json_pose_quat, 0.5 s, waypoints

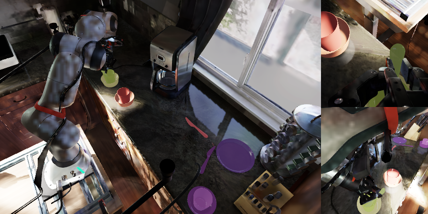R 366 385 136, -51 -48 -72, -71 70 3, 19. Camera 107 -614 915, 37 54 -76, 82 -57 0
{"arm": {"position": [0.366, 0.385, 0.136], "rotation": [0.353, 0.365, -0.852, 0.131], "gripper": 0.019}}

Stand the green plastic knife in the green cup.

{"arm": {"position": [0.365, 0.385, 0.136], "rotation": [0.353, 0.364, -0.852, 0.131], "gripper": 0.044}}
